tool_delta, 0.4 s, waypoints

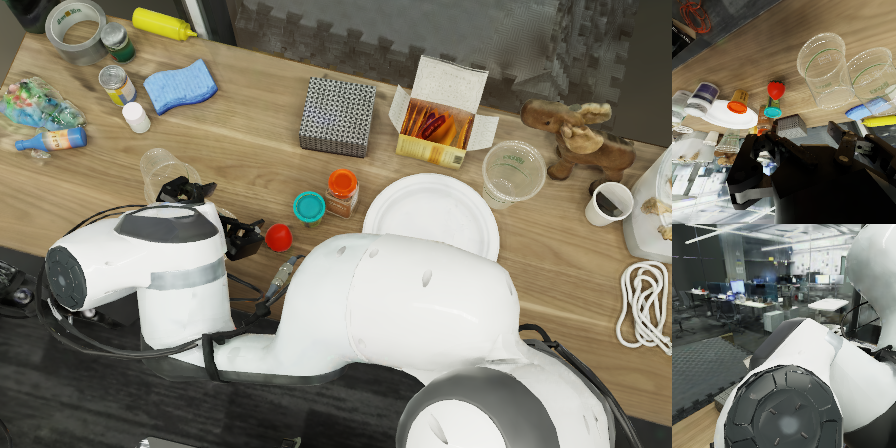R -146 950 320, 38 79 48, -79 0 62, 81. Camera 1082, 0 96 30, 100 0 0

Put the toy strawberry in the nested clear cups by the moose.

R501458530498568494501
